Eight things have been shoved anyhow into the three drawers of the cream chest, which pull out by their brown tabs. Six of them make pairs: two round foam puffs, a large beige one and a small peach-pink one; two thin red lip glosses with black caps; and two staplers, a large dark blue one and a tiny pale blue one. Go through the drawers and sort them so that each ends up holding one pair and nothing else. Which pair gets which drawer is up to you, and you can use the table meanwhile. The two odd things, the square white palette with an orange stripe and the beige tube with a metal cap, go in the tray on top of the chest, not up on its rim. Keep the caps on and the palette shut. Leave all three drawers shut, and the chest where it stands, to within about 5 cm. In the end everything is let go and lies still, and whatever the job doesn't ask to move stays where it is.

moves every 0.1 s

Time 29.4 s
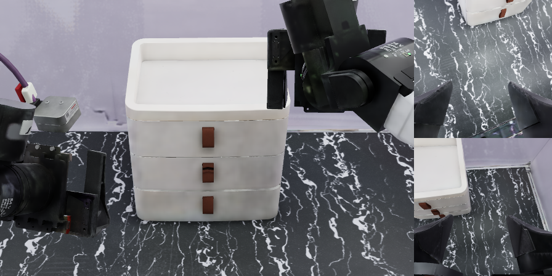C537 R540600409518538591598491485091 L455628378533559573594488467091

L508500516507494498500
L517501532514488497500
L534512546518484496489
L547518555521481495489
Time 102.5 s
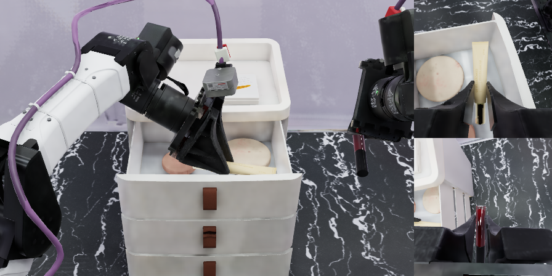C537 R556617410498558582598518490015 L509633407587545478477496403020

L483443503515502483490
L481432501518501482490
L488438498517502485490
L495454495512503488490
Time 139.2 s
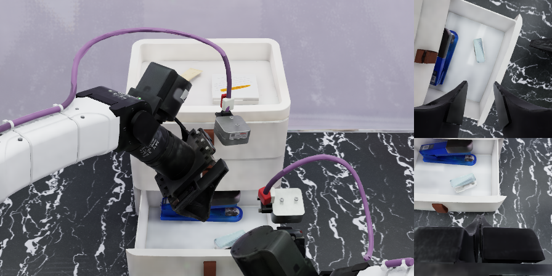C537 R521664384498539592600498503000 L495651403562575521533499406044

R465526502508503505500 L421500479499507500500
R476520512506502503500 L425499481498509499500
R488506521505502503500 L426500487498510499500
R494496527504502503500 L426502491497510499500
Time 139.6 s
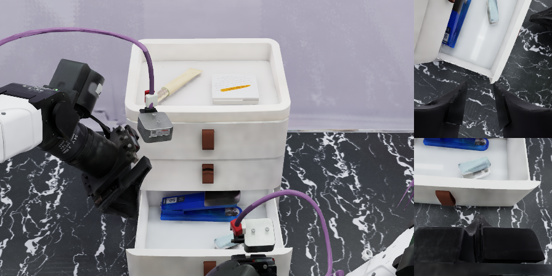C537 R516675385499537593600496503000 L468648403562575523535501406044

R493487531504501503500 L428504497497509499500
R488485531503498503500 L429504501496508498500
R485488540502496502500 L442501506498507498500
R485491548501495500500 L453502511498506497500
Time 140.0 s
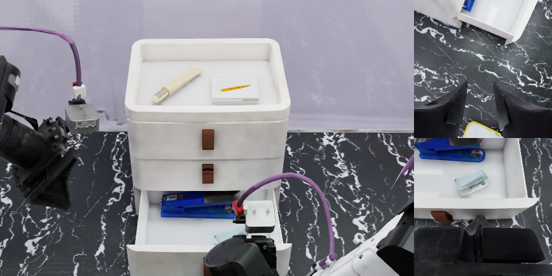C537 R516674395501536593600497500000 L443647407560575526537502407044

R487491562501496501500 L477507505497506497500
R488491568502496501500 L495508501496505497500
R489492567502496500500 L506507497496505496500
R491493563501497500500 L509505497497505496500
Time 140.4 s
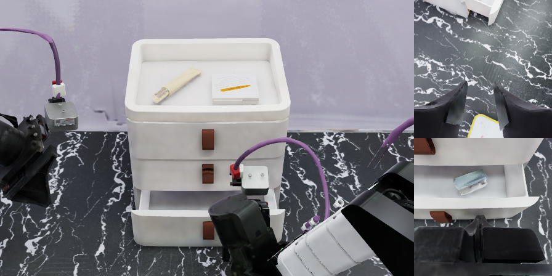C537 R516675415502536593600498499000 L437647409560576525536502407044

R492493550501497500500 L509505497497504496500
R493493538501497500500 L509505497497504496500
R493494528501497499500 L508505497496504496500
R493496525500497499500 L508505497496504496500
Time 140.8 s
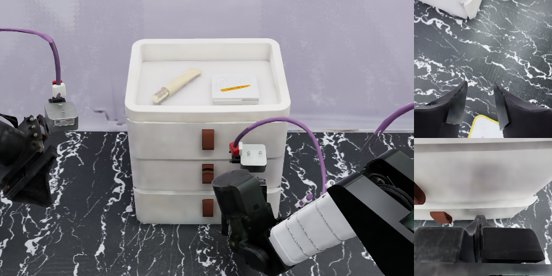C537 R516674427502535594600499498000 L437648408561575524535502406044

R494496518 L507505497497503497500
R495496511 L506503498498502498500
R496493508 L504500498
R497492508 L503500499
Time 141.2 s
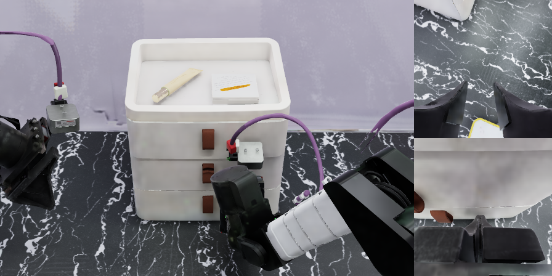C537 R515675428501537593600498500000 L439649408563574521533499406044

R498489494501500500500 L502500499
R500486480500501499500
R502483463499502498500
R505479449498502497500
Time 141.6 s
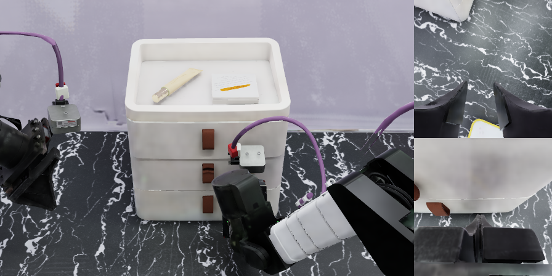C537 R517675424502539592600495500000 L439649408564574521533499405044

R504467439496502497523
R506461437494503497523
R509453437493504497540
R512451436492504497531
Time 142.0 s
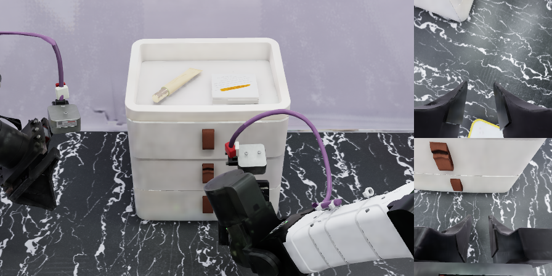C537 R515661408500541591600495502038 L439649408564574521533499405044

R507454445495503500540
R501457456498502502523
R500471474500502502513
R501483486
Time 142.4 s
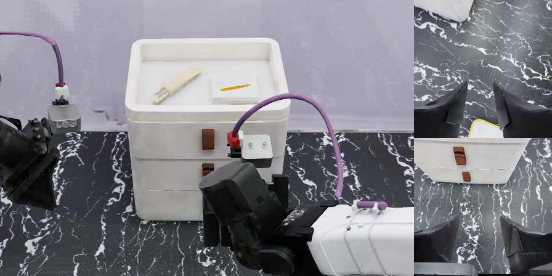C537 R513650396498543590600498503070 L439649408564574521533499405044

R504491492500503500500
R504493495500503500500
R503491496
R502489496502503501500
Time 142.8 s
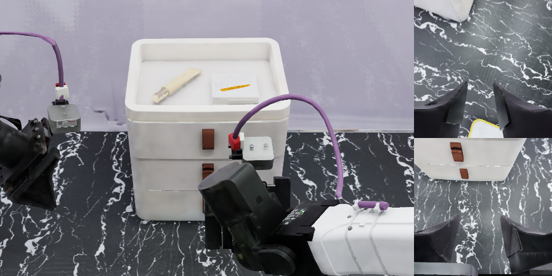C537 R514651395500545589600497502070 L439649408564574521533499405044

R501489497502502501500
R500490498
R500493499
R500497500
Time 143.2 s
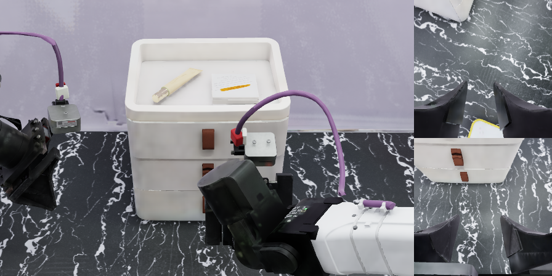C537 R515648395501543590600498500070 L439649408564574521533499405044

hold
hold
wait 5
R497493512501499500494
R495485523503498500494
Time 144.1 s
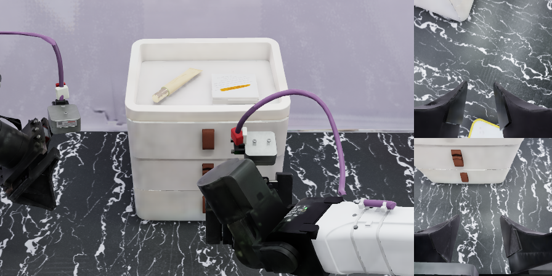C537 R514646395500542591600499500067 L439649408564574521533499405044

R493480534504498500489
R494483540503498498489
R493487541502497497489
R492487540502497497489
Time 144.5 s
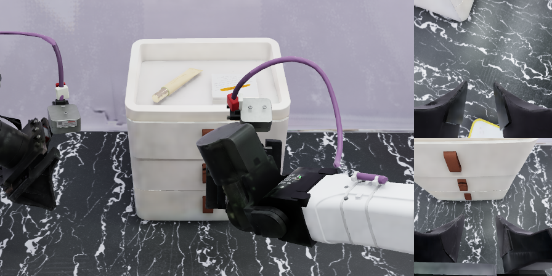C537 R513638406502538593600499499052 L439649408563574521533499405044

R491486539503496498489
R491486540503496499489
R493494541502496499489
R494501542501497499489
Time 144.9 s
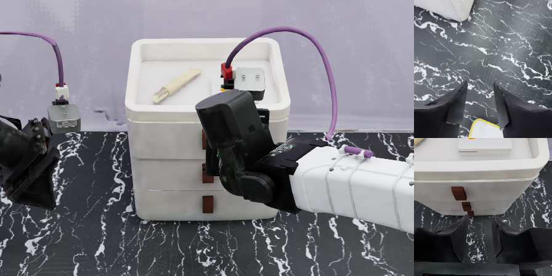C537 R511632417501534594600500498036 L439649408563574521533499405044

R496507535500497498489
R497510529499497498489
R497509523499496498489
R497505523499496499489
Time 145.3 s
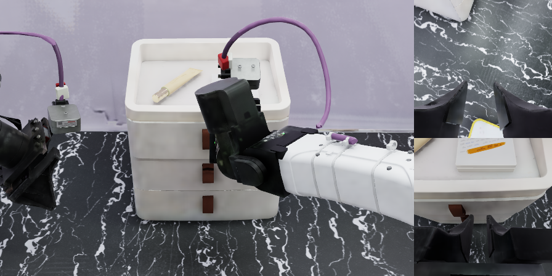C537 R511633425502535594600499498021 L439649408563574521533499405044

R498505523499497499489
R499507523499497499490
R500510517499498499492
R502512512499498498494
